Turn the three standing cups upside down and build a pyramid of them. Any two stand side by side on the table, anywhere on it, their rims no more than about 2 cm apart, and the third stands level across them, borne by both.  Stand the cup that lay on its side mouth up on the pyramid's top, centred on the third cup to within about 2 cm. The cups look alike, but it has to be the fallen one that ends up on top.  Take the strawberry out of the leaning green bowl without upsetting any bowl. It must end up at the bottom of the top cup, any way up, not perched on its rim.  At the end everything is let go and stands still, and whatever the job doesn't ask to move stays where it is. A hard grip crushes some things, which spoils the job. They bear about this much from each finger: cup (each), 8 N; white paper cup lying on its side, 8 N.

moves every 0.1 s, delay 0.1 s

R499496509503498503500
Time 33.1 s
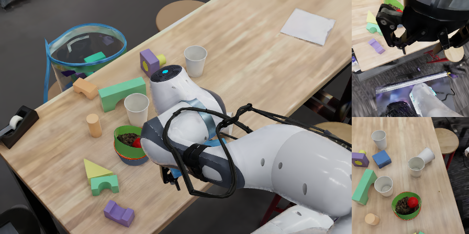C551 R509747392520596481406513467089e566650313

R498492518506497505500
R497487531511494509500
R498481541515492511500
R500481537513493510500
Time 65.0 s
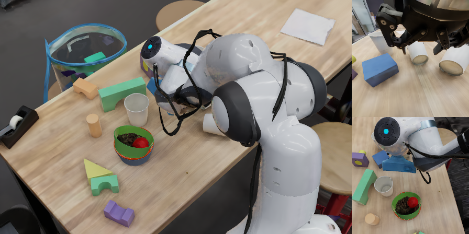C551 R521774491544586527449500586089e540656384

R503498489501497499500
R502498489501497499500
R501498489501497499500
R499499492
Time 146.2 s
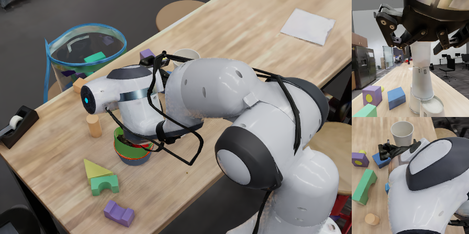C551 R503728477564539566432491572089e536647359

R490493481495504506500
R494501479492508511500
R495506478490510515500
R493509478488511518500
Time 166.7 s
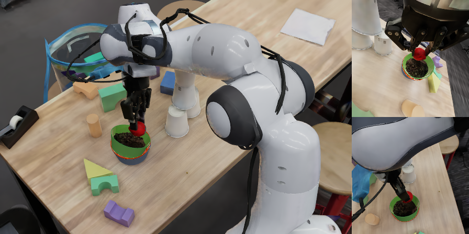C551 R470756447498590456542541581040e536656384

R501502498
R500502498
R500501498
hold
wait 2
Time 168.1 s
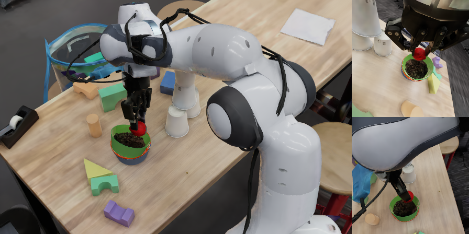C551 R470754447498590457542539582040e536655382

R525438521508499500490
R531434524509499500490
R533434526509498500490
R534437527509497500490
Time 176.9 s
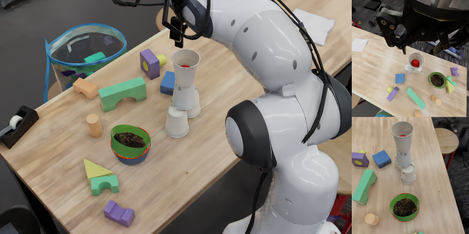C551 R505700477499600500542500591089e544647365

R500499498
hold
R501501498
R501501499
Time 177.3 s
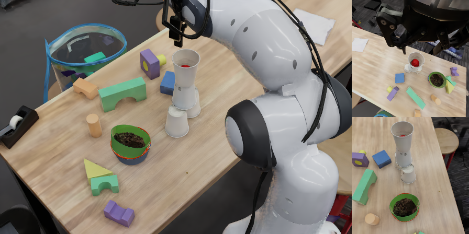C551 R505700477499600500542501591089e544647365

R501501499
R501501498
R501501498
R501501498
R501501498
R501501498
R501501498
R501501499
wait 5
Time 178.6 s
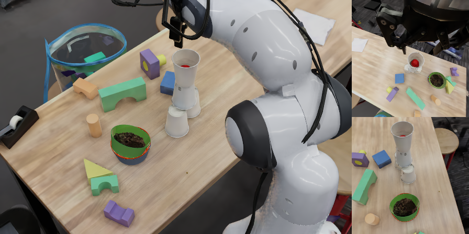C551 R505700476500600500542501591089e544647365

hold
hold
hold
hold
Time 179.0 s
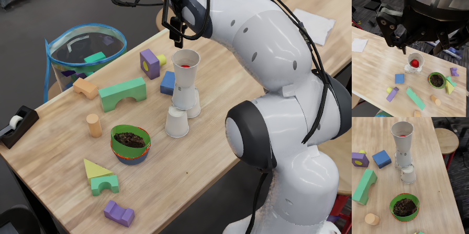C551 R505700476500600500542500591089e544647364

hold
hold
hold
hold
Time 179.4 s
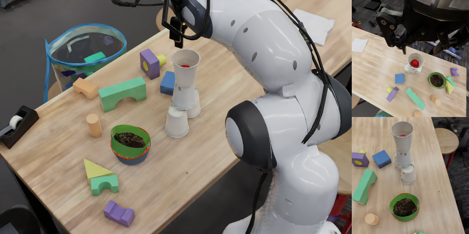C551 R505700476500600500542500591089e544647364

hold
hold
hold
hold
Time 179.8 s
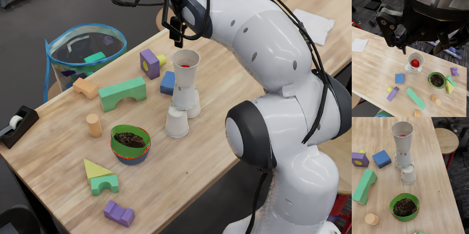C551 R505700476500600500542500591089e544647364

done
